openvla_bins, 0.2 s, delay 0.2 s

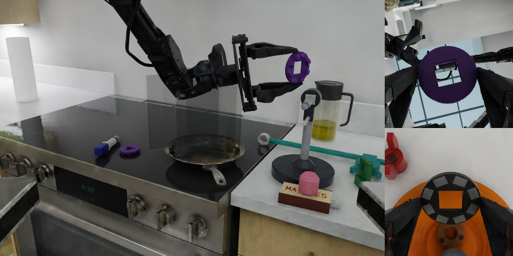R 580 114 609, 53 52 67, 66 25 -71, 58. L 190 -112 638, 97 -15 -19, -22 -88 -43, 58. Camera 397, 0 -94 -33

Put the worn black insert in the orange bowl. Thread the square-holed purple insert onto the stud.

128 128 128 128 127 128 148 128 128 128 128 128 128 146
